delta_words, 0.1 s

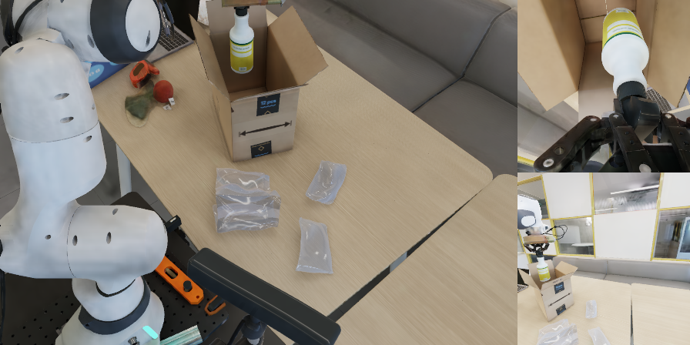R -42 626 1062, -6 88 47, -99 0 -12, 30. Camera 1098, 0 78 62, 100 -1 0

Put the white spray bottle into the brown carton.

R right 9 down 32 away 38 tipaway 1 cw 6 close 30
